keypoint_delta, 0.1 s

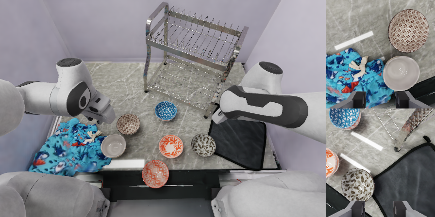R 282 649 350, -14 99 -6, 84 15 51, 31. L -273 659 336, 0 98 -18, 93 -6 -36, 33. Camera 856, 2 86 51, 100 -2 0

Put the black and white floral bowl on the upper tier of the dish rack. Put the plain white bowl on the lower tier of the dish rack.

R484583502496489462487501484 L509577502488490467501495472
